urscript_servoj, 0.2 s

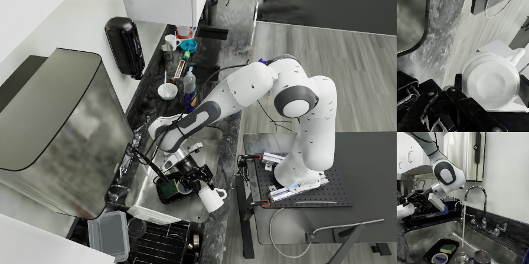R joints -14 22 12 -113 33 89 -95, 430 142 164, -57 61 -55, -74 -9 67, 68. Camera 469 470 1081, -1 -56 -83, -100 2 0
servoj([-0.2455, 0.3775, 0.2171, -1.9805, 0.5713, 1.5546, -1.6523])
rq_move(59)

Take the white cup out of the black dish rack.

servoj([-0.3083, 0.4716, 0.2257, -1.9566, 0.5710, 1.4946, -1.9390])
rq_move(173)
